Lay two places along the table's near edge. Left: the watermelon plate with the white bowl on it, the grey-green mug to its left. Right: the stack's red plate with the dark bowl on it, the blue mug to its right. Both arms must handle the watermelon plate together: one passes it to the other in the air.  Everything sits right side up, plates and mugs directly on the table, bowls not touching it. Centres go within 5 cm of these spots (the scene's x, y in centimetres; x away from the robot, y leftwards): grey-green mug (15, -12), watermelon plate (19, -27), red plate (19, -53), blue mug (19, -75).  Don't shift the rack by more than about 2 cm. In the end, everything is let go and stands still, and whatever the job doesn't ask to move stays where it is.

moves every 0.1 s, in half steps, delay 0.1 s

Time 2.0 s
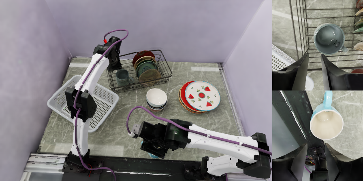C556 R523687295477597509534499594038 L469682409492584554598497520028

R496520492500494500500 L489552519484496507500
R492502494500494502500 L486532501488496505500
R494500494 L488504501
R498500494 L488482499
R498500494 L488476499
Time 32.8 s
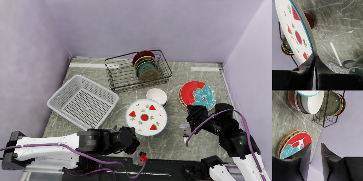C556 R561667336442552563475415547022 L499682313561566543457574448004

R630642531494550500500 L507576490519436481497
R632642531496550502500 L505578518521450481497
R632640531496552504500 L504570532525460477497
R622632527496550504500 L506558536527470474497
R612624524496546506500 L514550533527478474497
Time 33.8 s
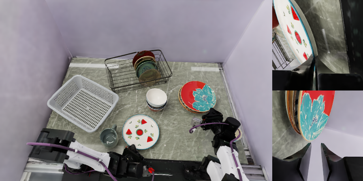C556 R602701352483539590494408539022 L499719307548565559471575441004

R523556519490512505500 L499490524522490493497
R516548503486512507500 L493500514514494499497
R512540493486512509500 L488510505506498504497
R509546483483512511500 L486506505504498506497
R507556480477512513500 L486506505504498506497
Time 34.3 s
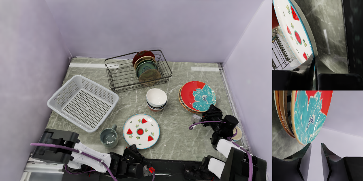C556 R604702358484534593491406533022 L500721307549563561474577442004

R507564478473512516500 L486506505504498506497
R507572476471512516500 L486506505504498506497
R505570476471510516500 L486506505504498506497
R501564476473508514500 L486506505504498506497
R497552478477504511500 L486506505504498506497
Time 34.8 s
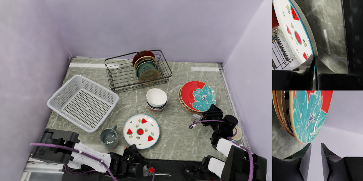C556 R605703358487535593494406535022 L500721307549563561474577442004

R495542480482502509500 L488504505504498506497
R493532484486500507500 L488502505
R495520490492500504500 L490500505
R498508496 L492500504
L492500504
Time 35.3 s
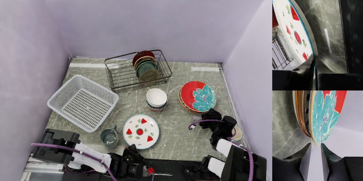C556 R605709355487543589499410543022 L499721307548563561472577443004

L494500502
R500496502 L496500502
R500494502
R500494502
R500494502
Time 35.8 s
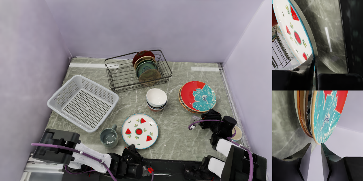C556 R605710355487543589499410544022 L498721308547563562472577443004

R500496502
R500496502
R500496502
R500496502
R500496502
R500496502
R500496502
R500496502502498498492 L502498500500500498514
R500498502500498498492 L502498500500500498513
R500498500500498500494 L502498500500500498512
L502496500
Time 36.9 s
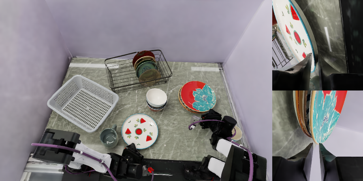C556 R605709355487543589499410543015 L498722308546563562472577443016

L502496500
L502496500
L502496500
R492500502500496498500 L485484487502498502500
R484500505 L466470474502494504500
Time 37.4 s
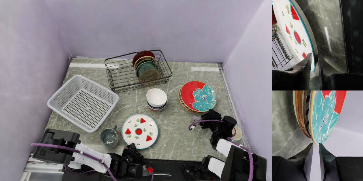C556 R604709356486542590498409542015 L497722308546563563473577443016

R474502505498492500500 L466432466502498508500
R466502508498488500500 L474398467502500508500
R464502506498488500500 L497366490492494498500
R462502506498486500500 L508356508482490493500
R460502506500486500500 L513380551469472484500
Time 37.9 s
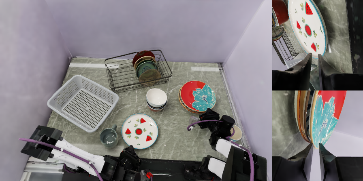C556 R601709356482542589496410542015 L497706302549562561473577442016

R464500506500488500500 L519408583456458474500
R472500506500492500500 L520444607448448471500
R482500503 L528462609442446465500
R488500503 L542464612437442457500
R492500502 L551464617435438452500
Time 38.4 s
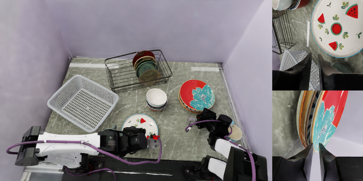C556 R597709357478543588494410542015 L499688322539567563512564424016

R492500502 L553460621437436447500
R492500502 L553458621439436447500
R494500502 L550460611443442449500
L548462603445444451500
L543468594447450455500
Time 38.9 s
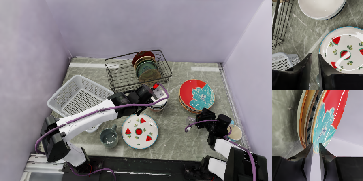C556 R596709357476543587493410542015 L506680351532576557562529427016

L543472590451452457500
L546500596462462462500
L548526601470470468500
L540550574479482479500
L535558550483492487500
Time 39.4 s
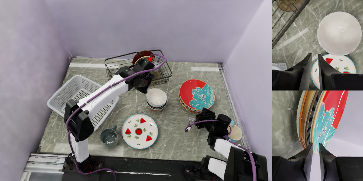C556 R596709357476543587493410542015 L513679374531580551584501446016

L527530520491498488500
L527500514499502486500
L525484511503502486500
L523482511503504486500
L521484509501504488500
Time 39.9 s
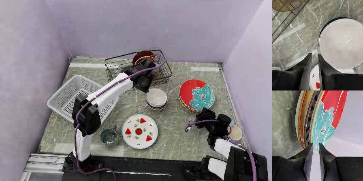C556 R596709357477542588493409542015 L514687377529583547586499449016

L521484509501504488500
L516484507501502490500
L513486509502502492500
L506492508
L502498506
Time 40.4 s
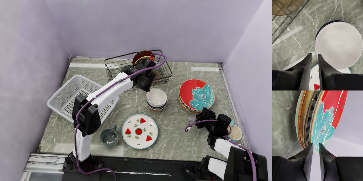C556 R596709357477542588493409542015 L517685377534581547585495448016

L498504502
L498506500
L498506500
L498504500
hold
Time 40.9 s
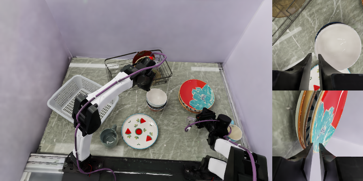C556 R596709357477542588493409542015 L517685378535581547585494448016

hold
hold
hold
R506502498 L507514512502500498520
R510502497498502500500 L515526523504500496520
R514502497498504500500 L517544525504500496515
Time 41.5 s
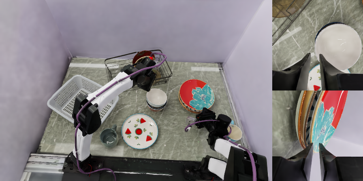C556 R596709357477542588493410542015 L517685379535581547585494448028

R514500497 L515560519
R514496499 L506570502498500500500
R510496501 L499570490496500502500
R504494502 L499550490
R502492504 L502528492
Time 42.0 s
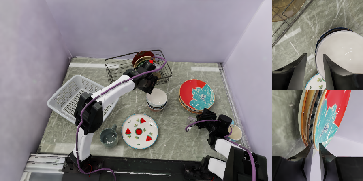C556 R597710356478544587495410544015 L518695381535581548585494448036

R502492504 L504510496
R502492504 L504508494
R502492504 L500510492
R502492504 L499512490
R500492504 L499510490
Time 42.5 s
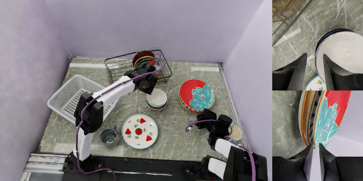C556 R598710356479544587495410544015 L519696381535580548585493448036

R498492504 L500506492
R498492504
R498492504 L500494500
R500494504 L500494500
R500496502 L500494500
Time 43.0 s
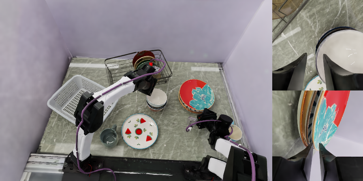C556 R598710357478543587494410543015 L518698381535581547586493449036

L500494500
L500494500
L500494500
L500494500
L500494500
L500494500
R500500500500502500514 L500494500500500500464
R500500500500502500514 L500494500500500500464
R500502500500502500511 L500494500500500500476
